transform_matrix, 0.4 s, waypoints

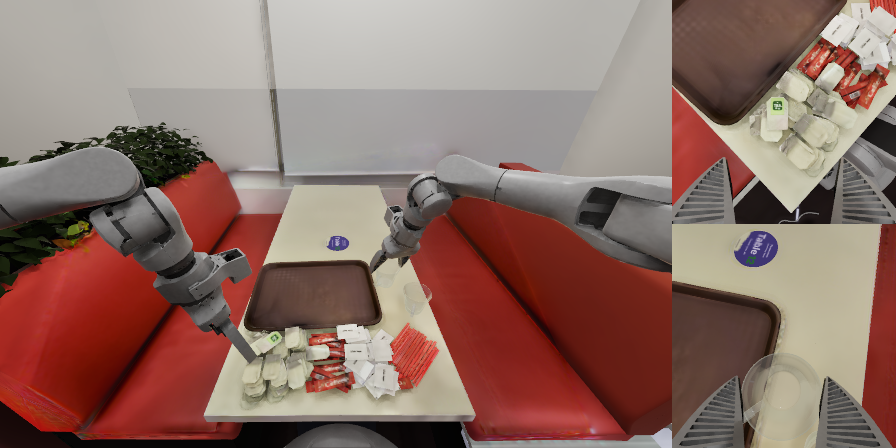R 515 -141 113, 38 11 -92, 28 -96 0, 93. L 234 243 142, 15 -15 -98, -71 -70 0, 119. Base. Camera -115 25 637, 87 0 -50, 0 -100 1
right matrix: 0.884 0.278 0.376 0.515 0.255 -0.961 0.112 -0.141 0.392 -0.003 -0.920 0.113; gripper: 0.093
left matrix: 0.689 -0.710 0.145 0.234 -0.694 -0.704 -0.151 0.243 0.209 0.003 -0.978 0.142; gripper: 0.119
base: 0.000 0.000 0.000

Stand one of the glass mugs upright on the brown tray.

right matrix: 0.803 0.496 0.329 0.473 0.454 -0.868 0.201 -0.001 0.385 -0.012 -0.923 0.123; gripper: 0.087
left matrix: 0.690 -0.710 0.144 0.234 -0.693 -0.704 -0.151 0.243 0.209 0.005 -0.978 0.142
